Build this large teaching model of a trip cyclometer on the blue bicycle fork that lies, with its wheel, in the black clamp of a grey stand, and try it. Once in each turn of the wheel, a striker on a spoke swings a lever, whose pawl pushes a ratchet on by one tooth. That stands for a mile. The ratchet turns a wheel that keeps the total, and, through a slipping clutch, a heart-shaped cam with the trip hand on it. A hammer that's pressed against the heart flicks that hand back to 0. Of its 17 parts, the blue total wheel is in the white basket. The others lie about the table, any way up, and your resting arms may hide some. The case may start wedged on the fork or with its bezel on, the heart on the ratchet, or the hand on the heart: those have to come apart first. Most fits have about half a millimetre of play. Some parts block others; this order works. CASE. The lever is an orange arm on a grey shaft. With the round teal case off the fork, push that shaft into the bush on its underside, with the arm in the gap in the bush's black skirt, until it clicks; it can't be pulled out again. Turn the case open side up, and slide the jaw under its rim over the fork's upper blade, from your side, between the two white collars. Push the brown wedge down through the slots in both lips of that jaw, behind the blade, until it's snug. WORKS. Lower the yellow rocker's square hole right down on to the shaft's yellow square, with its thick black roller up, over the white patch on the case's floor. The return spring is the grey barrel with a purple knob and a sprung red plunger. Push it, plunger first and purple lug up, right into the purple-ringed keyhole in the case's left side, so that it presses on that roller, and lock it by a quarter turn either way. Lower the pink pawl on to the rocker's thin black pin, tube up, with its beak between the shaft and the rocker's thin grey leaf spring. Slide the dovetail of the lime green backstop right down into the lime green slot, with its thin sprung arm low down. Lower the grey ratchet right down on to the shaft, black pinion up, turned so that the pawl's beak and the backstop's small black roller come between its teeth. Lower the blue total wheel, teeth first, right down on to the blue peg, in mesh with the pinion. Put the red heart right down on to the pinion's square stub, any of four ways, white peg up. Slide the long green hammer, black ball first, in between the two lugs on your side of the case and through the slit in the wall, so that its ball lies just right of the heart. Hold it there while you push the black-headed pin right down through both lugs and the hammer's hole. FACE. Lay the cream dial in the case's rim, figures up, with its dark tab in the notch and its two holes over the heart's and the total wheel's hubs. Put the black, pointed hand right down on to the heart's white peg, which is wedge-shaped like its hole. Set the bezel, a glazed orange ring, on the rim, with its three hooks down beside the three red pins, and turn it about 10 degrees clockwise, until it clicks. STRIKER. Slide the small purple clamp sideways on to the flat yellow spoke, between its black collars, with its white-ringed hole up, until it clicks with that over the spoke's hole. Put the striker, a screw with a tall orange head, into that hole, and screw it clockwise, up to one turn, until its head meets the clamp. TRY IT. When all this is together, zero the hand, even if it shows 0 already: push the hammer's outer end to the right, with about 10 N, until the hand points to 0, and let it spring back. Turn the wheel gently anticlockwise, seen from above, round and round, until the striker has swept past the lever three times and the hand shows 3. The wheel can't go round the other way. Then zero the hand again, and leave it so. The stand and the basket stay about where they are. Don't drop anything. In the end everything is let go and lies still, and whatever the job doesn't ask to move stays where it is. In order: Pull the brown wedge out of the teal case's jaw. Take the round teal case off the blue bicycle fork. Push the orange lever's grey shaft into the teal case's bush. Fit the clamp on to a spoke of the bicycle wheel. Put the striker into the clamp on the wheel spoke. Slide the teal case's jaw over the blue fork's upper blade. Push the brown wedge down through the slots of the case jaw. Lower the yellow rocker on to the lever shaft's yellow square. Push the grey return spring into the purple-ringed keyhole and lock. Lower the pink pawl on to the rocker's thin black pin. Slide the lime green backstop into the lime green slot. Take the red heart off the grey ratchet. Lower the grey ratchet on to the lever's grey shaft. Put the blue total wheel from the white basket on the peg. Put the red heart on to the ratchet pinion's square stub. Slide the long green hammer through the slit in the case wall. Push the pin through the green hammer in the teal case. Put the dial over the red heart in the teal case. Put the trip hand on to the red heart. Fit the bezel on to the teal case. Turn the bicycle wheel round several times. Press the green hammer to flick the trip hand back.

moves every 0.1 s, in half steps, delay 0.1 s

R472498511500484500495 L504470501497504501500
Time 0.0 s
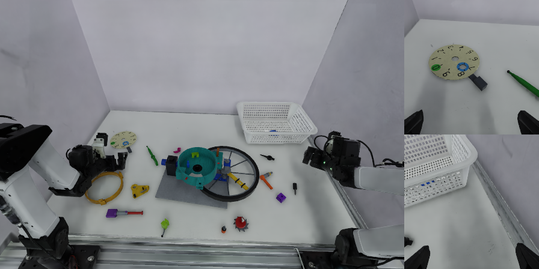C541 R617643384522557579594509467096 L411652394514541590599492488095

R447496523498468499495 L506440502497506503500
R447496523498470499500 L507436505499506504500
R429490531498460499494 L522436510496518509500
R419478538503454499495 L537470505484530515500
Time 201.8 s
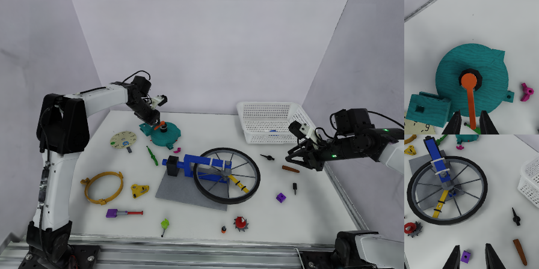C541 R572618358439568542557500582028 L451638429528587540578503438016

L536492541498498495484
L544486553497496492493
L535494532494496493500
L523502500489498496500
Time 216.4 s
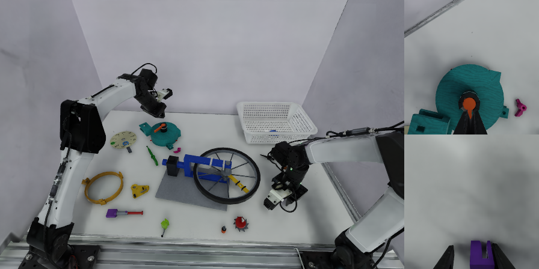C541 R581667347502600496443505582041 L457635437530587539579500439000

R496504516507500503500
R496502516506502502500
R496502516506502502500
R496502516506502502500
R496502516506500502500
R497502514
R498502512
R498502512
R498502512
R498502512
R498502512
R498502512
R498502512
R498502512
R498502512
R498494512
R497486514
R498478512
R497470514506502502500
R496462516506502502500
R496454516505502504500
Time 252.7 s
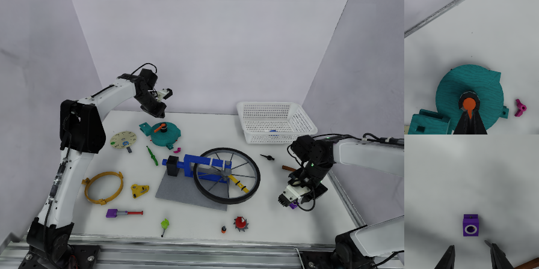C541 R589654343500600501449499586040 L457635437530587539579500439000

R502498494
R502502494
R501502496
hold
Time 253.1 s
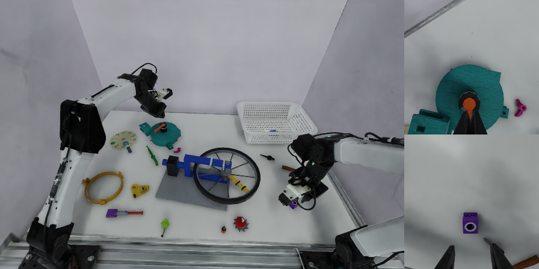C541 R590654343500600500450500586040 L457635437530587539579500439000

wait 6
R503512499
R504524500
R506534500
R509544499
R508538501
R505530504
R502522507
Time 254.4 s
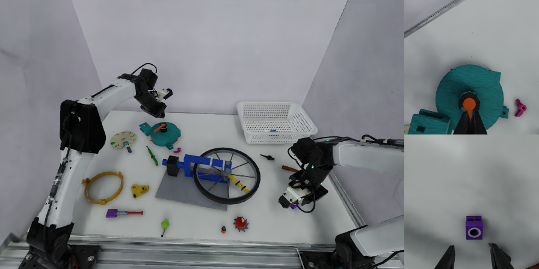C541 R591657342500600500451500587040 L457635437530587539579500439000

R500520504
R502522501
R501524498
R503526497
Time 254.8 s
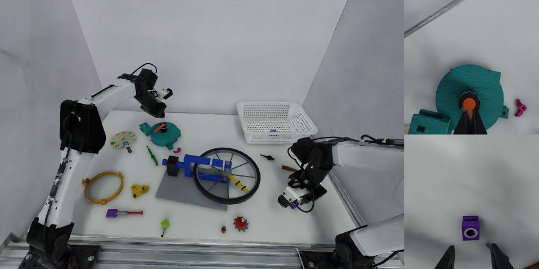C541 R590657343500600501451499587040 L457635437530587539579500439000

R503528497
R503528499
R503528499
R502528501
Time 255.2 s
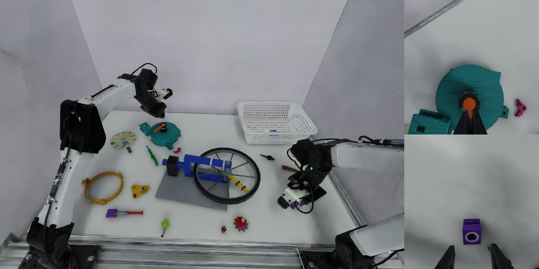C541 R590659343500600501451499587040 L457635437530587539579500439000

R503530499
R503530499
R503528499
R503528499
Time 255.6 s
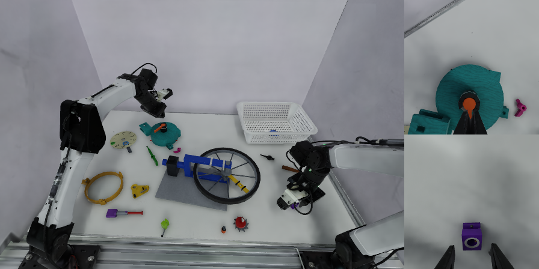C541 R590661343500600500451500587040 L457635437530587539579500439000

R502524501
R503522499
R503518499
R503516497
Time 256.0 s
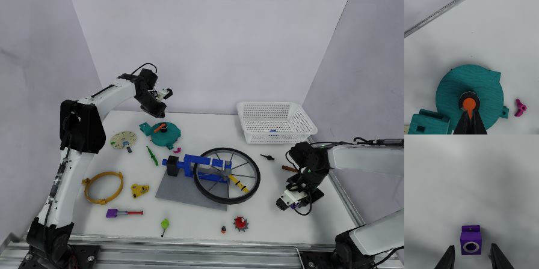C541 R590662343500600501451499587040 L457635437530587539579500439000

R501516496
R501516496
R501514496
R503508499
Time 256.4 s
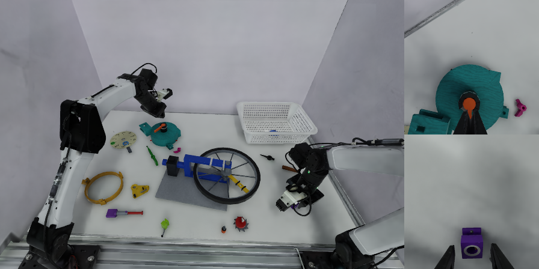C541 R590664343500600500451500587040 L457635437530587539579500439000

hold
hold
hold
hold
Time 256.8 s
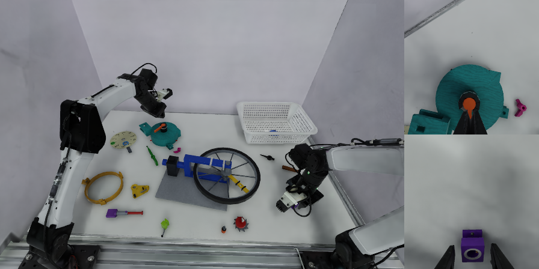C541 R591664343500600500450500587040 L457635437530587539579500439000

R499500497501500498460
R499500497501500498460
R501500498501500498477
R501500498501502498480
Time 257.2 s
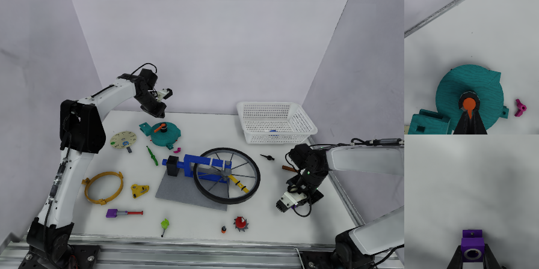C541 R591664343500600500450500587021 L457635437530587539579500439000

R500500500501502498480
R500500500501502498480
hold
hold
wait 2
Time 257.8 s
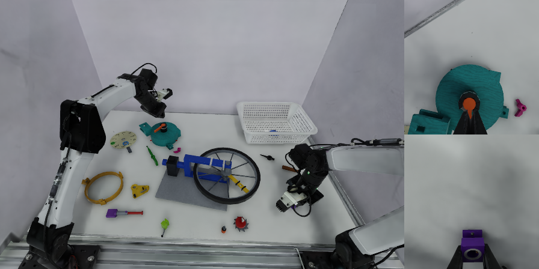C541 R591664343500600500451500587021 L457635437530587539579500439000

R499464502 L534474489508510497535
R499426504502498501490 L567446480515522493535
R492402521509498504490 L585440472519528490528
R488388543517498506490 L600436463521534489500
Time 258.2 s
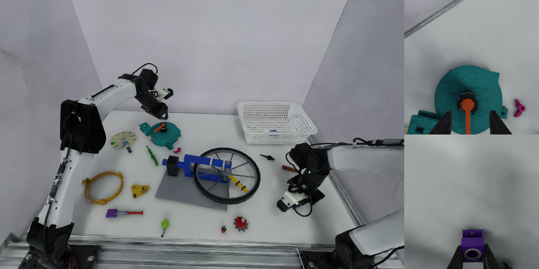C541 R591661343500600501451500587021 L459634436531587539578500437034

R487394546519498505490 L600438461519536488500
R490402539518498504490 L590452466517534489500
R491400535519498505490 L584468470515532489500
R488394536521498506490 L583478467514532490500
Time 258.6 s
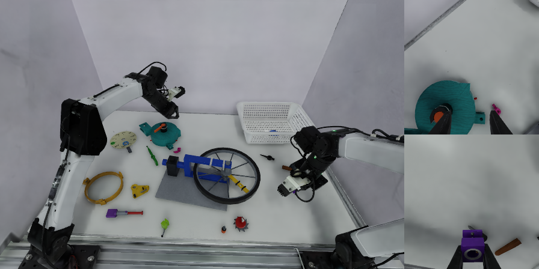C541 R589647350497599511451489587021 L473628430541583539568502426035

R491416529518498504490 L566480473512526492500
R493416525518498504490 L569478470512526492500
R495412519519498505490 L573478470512528492500
R493394523523498507490 L577484465512530492500
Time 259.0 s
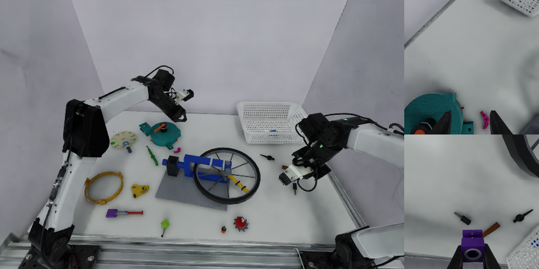C541 R587637355495598519452481585021 L482629426547581536559502419035

R493406523523498507490 L565486469509526493500
R496406518521498506490 L567492463509526493500
R498408510521498506490 L566498461507528492500
R498392512523498507490 L571504454507530492500
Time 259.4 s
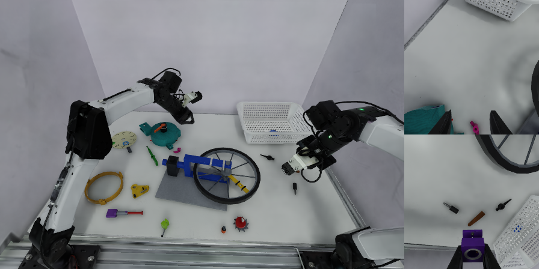C541 R587626357492596529452471583021 L491628422552579533550503413035

R498406512523498507490 L560496461507526492500
R499404504523498507490 L562498459507526492500
R501406498521498506490 L563500458507526492500
R501390496526498505490 L569504453507528492500
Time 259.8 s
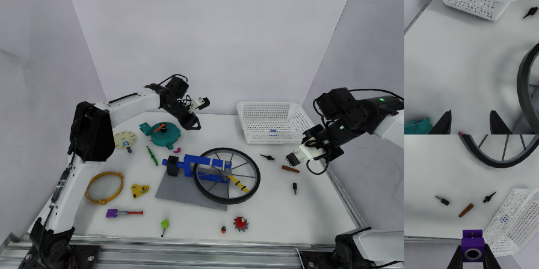C541 R586614358490592537453463580021 L499631416556578528541503409035

R501402498524498505490 L558504460505524493500
R504406489525498507490 L561512457505526493500
R506408479523498507490 L563524458502526494500
R507400477525498507490 L564538456501528496500
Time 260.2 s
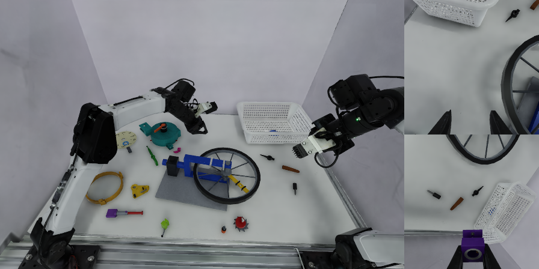C541 R586603358487588546454454576021 L507632411560576524532505405035

R500386477529498509490 L566560450496528499500
R497386475529498509490 L567584448493530502500
R492398476525496507490 L561596452490526503500
R470436499512494507490 L557598462492522503500
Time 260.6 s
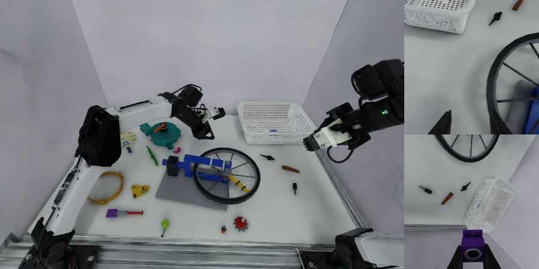C541 R586589354483581556455443569021 L514636404563576517521504402035

R452472525500494504490 L556586472496518500500
R450494537494494504490 L550564480497514497500
R449516549489496502490 L547546490500512496500
R454528553487498501490 L540530496500508494500
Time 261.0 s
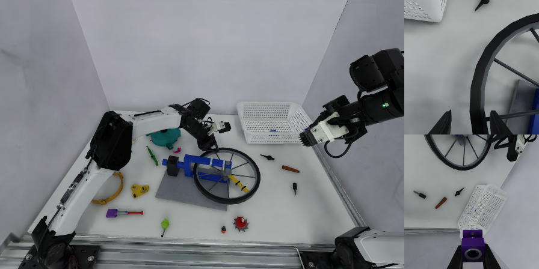C541 R580587356480582553452444568021 L520648400561579510515501401035

R454524549490496503490 L537520499502508494500
R448532547490496503490 L529518496501506496500
R446538546492496503490 L526518495500506496500
R441546544490494503490 L520520493499506497500
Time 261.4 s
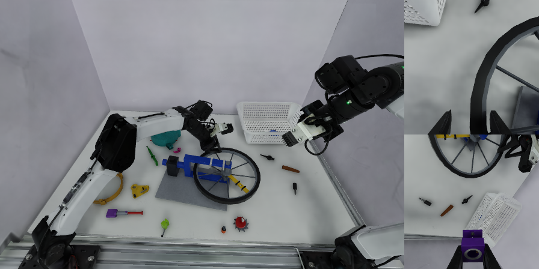C541 R574596361482589542450455574021 L522649401562578510514502401035

R455534534495496502490 L517518494499506497500
R455544530493496502490 L517518494499506497500
R454550525491496501490 L517518494499506497500
R448564525487496500490 L515518493
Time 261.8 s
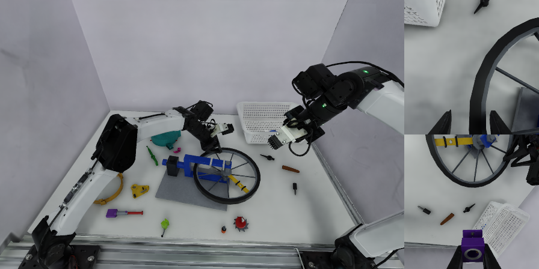C541 R568604364484592535447462576021 L523650401562578510514502401035

R456550526491496501490 L511512493
R455554522489496500490 L507504494500502500478
R456554515491496501490 L501502496500502500478
R450566513488496498490 L498502499500500500485
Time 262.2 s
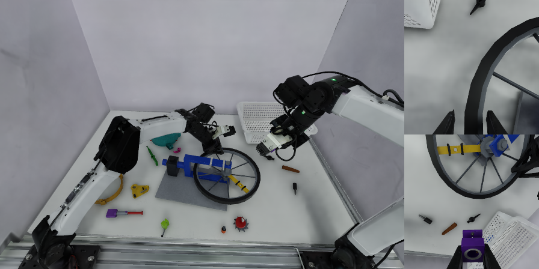C541 R562614366486595527444471577021 L526652399564577507511501401019

R458556510490496498490 L492502505499498502495
R460558509490498498490 L492502505499498502495
R462560505490498498490 L492502505499498502495
R457572501486496497490 L494502504499498502505
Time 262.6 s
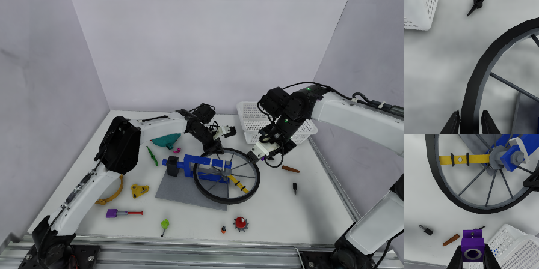C541 R558624365490598519442478578021 L526652399564577507511501401019

R463560503488496498490 L495502502
R466562500489496496490 L496502500
R468560494490498498490
R467564490489496496490
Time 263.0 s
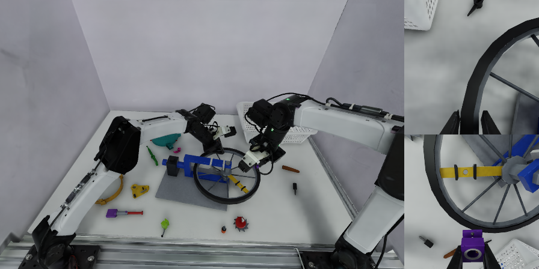C541 R554634364494599512439487578022 L526652399564577507511501401019

R469562491489498496490
R472552494491498496490
R477540493492498499490
R481532493494498500490
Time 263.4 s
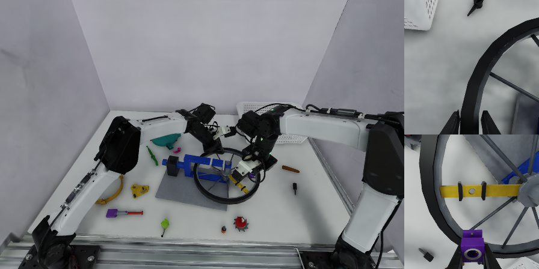C541 R551643361498600506438494578022 L526652399564577507511501401019

R483528494
R483524494496500500490
R484522496496500500490
R484520496494498500490
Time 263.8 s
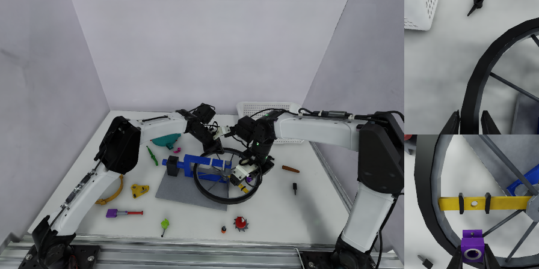C541 R549647360499600504437497578022 L526652399564577507511501401019

R486520497
R487520495
R488514498
R488510498
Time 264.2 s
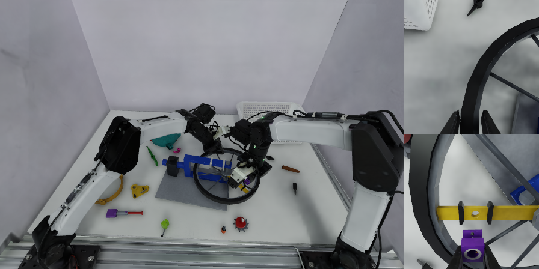C541 R549650359501600502437499577022 L526652399564577507511501401019

R489506500
R491504501
R491504501
R491504501
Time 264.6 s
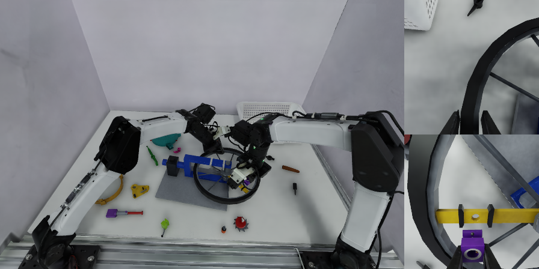C541 R548650359501600502437499577022 L526652399564577507511501401019

R492504499
R493500502
R493496502
R495496502
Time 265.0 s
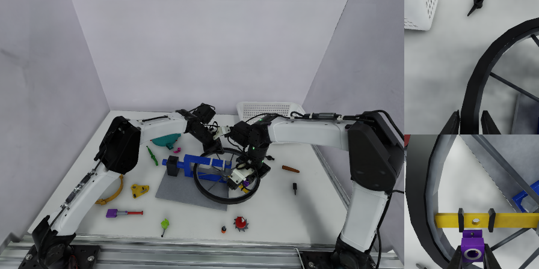C541 R548651358500600501437500577022 L526652399564577507511501401019

R497496503
R497496503
R499496504
R499496504
R499496504
R499496504
R497494503500502500490
R495492502498504499490
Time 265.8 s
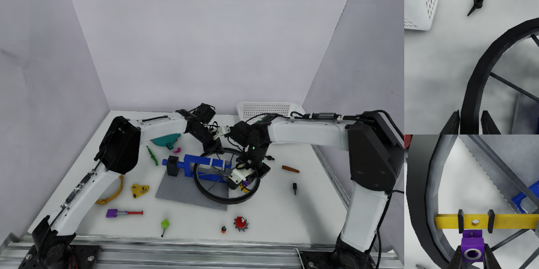C541 R547651358500600501437499577022 L526652399564577507511501401019

R495492502
R501498496497504497490
R509504488495504496490
R510506485494504493490
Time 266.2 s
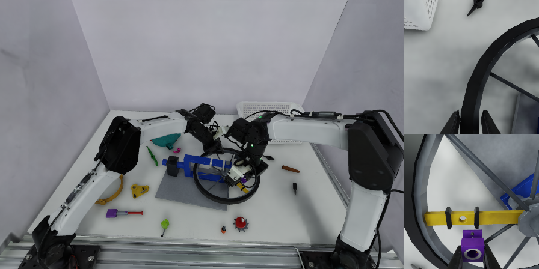C541 R546649361498600503437496578022 L526652399564577508511501401019

R510506485494504493490
R510504485494504493490
R511504489495502496490
R509504493
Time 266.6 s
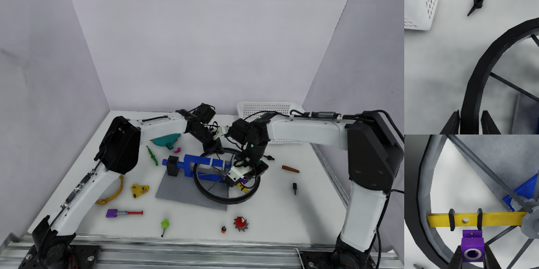C541 R546649359499600501438498578022 L526652399564577508511501401019

R506504496
R505504498
R505504498
R505504498
R505504498
R505504498
R503502497
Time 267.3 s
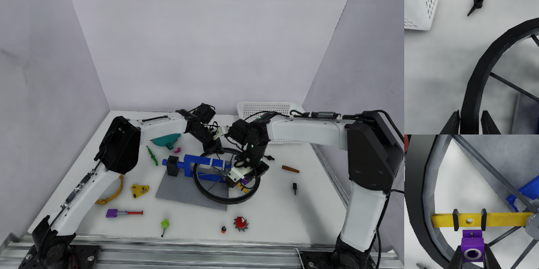C541 R546650359500600500438499578022 L526652399564577508511501401019

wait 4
R497498501
R497498501
R496498500
R494498498
R493498497
R491498496
R489498494
R488498493
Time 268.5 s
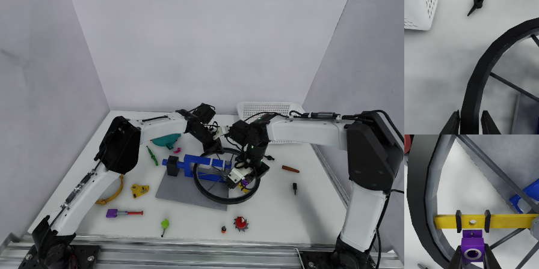C541 R547650358500600500438500578022 L526652399564577508511501401019

R488498493
R483498489
R479498488
R481498488
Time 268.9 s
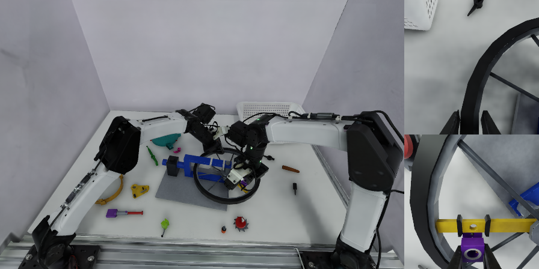C541 R545650357500600500438500578022 L526652399564577508511501401019

R481498488
R480498486
R478498485
R473498481
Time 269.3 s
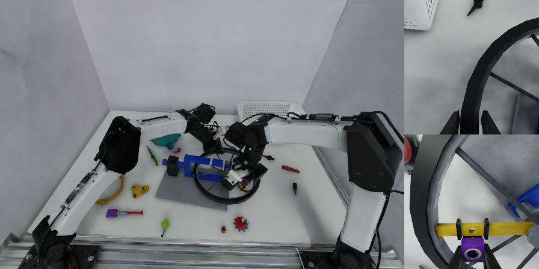C541 R545650357501600501439500579022 L526652399564577508511501401019

R468498477
R466498477
R466498477496498505490
R466498477493498506490
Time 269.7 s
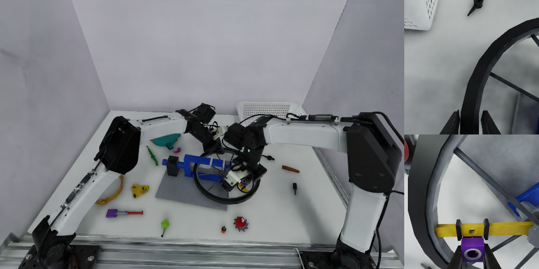C541 R545650357503600504439499579022 L526652399564577508511501401019

R466498477493498508490
R466498477492498510490
R466500477492496510490
R466498477492496510490
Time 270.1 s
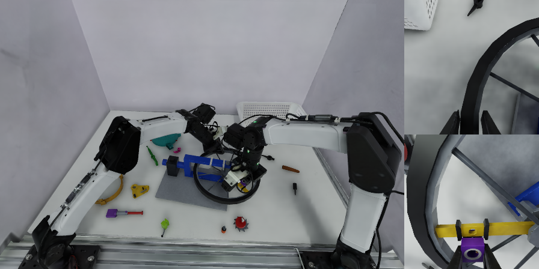C541 R545650357504600504440499580022 L526652399564577508511501401019

R467498479492496510490
R474496484493496508490
R485496490493500506490
R486496492493498506490
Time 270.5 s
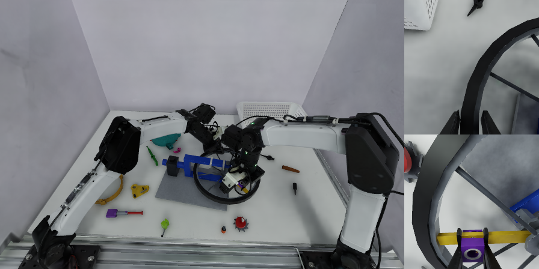C541 R542650354502600502439500579022 L526652399564577508511501401019

R494496498
R496496499
R496496499
R496496500
R496496500
R496496500
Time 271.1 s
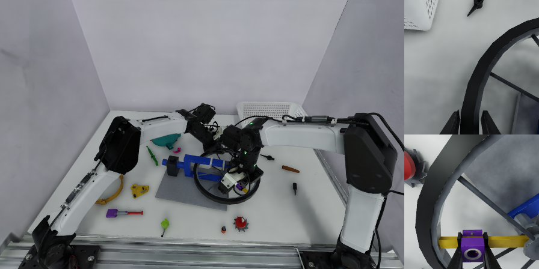C541 R541650354502600501439500579022 L526652399564577508511501401018

R496496500
R496496499
R496496499
R496496499
R497498501499500502514
R499498502501500498510
R499486502500500500509
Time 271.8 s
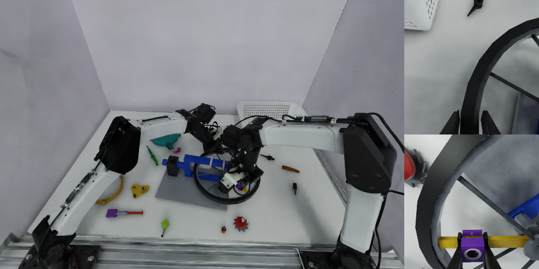C541 R540650353500600499438501579027 L526652399564577508511501401018

R520478516508502490500
R536464529513504482500
R543450533517504478500
R547460535519504479500
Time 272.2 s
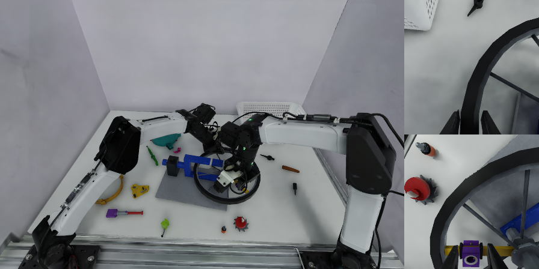C541 R534645350492599493437501578031 L526652399564577508511501401018

R552480532517504477500
R555498529517504477500
R552500532519504477500
R548500537521504478500
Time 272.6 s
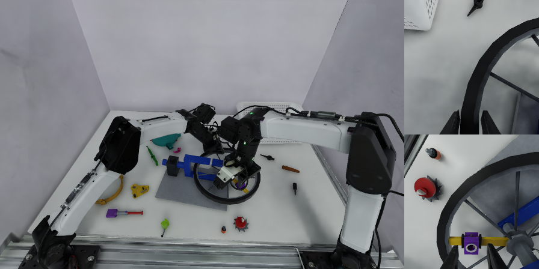C541 R535642349493599491437502578031 L526652399564577508511501401018

R547500539523504479500
R545500538522504481500
R540500534522504481500
R537500531519504484500
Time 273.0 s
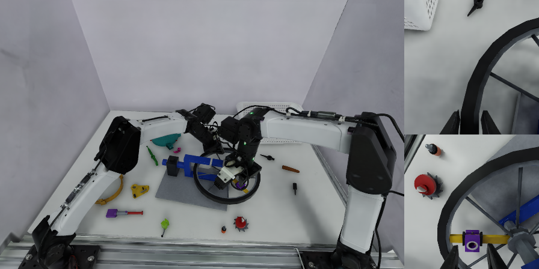C541 R536641350495600493437502578031 L526652399564577508511501401018

R533502525516502485500
R528506521511502487500
R520506516509502488500
R511504511507500494500
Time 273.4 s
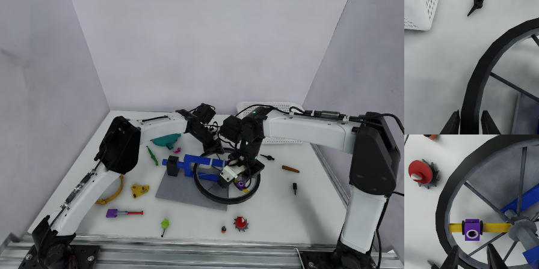C541 R539641352499600498438501578031 L526652399564577508511501401018

R506502507
hold
hold
R496500500
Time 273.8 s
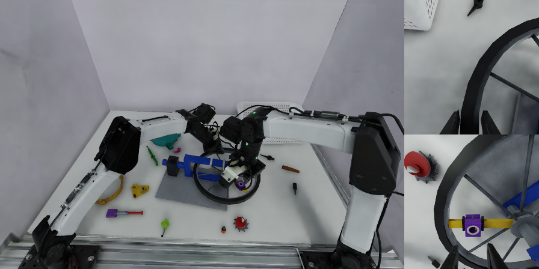C541 R541641353502600500438501578031 L526652399564577508511501401018

R496500500
R496500500
R496500500
R496500500
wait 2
L500500500500500500516
L500500500500500500516
L500500500500500500513
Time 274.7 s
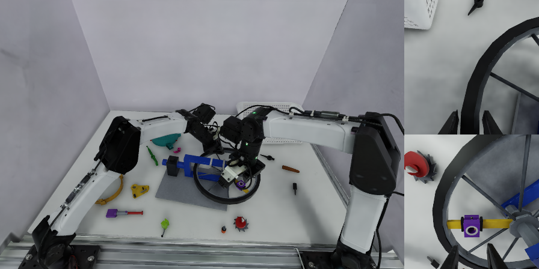C541 R540641354502600501438500578031 L525652399563577508511501401027

L510496495
L517490496504504495500
L518488496505504493500
L505476498505504493500
